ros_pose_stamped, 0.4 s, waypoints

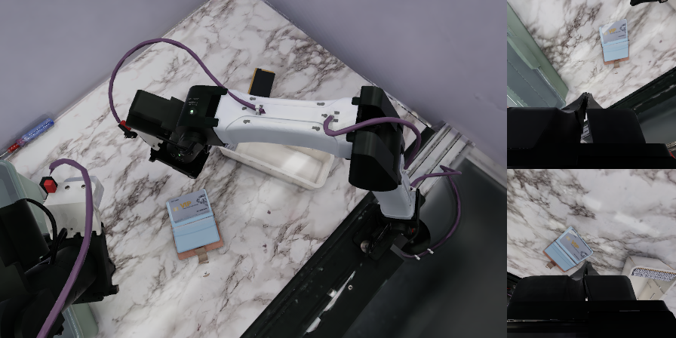R 392 -48 103, 26 29 -92, 41 -89 -17, 0. L 320 152 243, 32 -26 -91, -64 -77 -1, 0. Camera 149 3 752, 21 -22 -95, -72 -69 0
right_pose: {position: {x: 0.3916, y: -0.0484, z: 0.1035}, orientation: {x: -0.960, y: -0.196, z: -0.162, w: 0.120}}
right_gripper: {position: 0.0000}
left_pose: {position: {x: 0.3199, y: 0.1524, z: 0.2433}, orientation: {x: 0.918, y: -0.334, z: 0.201, w: 0.070}}
left_gripper: {position: 0.0000}

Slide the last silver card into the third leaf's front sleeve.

right_pose: {position: {x: 0.3911, y: -0.1163, z: 0.1199}, orientation: {x: -0.973, y: 0.156, z: -0.130, w: 0.112}}
left_gripper: {position: 0.0002}
